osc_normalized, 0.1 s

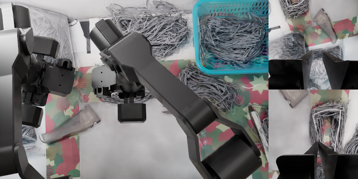R 264 27 64, -1 -1 -100, 100 3 -1, 0. L 243 226 132, -2 0 -100, -99 16 2, 21. Camera 49 20 883, 25 0 -97, 1 -100 0

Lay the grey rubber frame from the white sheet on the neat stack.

[0.006, 0.000, -0.026, 0.000, 0.000, 0.000, 1.00, 0.000, 0.000, 0.000, 0.000, 0.000, 0.000, 0.50]
